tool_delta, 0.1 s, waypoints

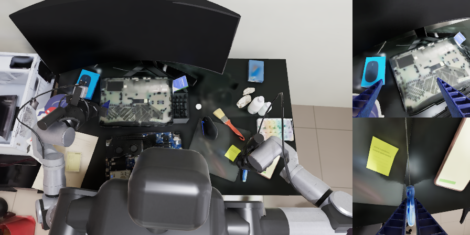R 320 1152 153, 0 100 0, 98 0 -21, 16. L -319 990 425, 28 59 76, 94 1 -35, 103. Camera 1210, 1 95 32, 100 -1 0

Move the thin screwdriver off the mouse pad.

R494511518500499500485
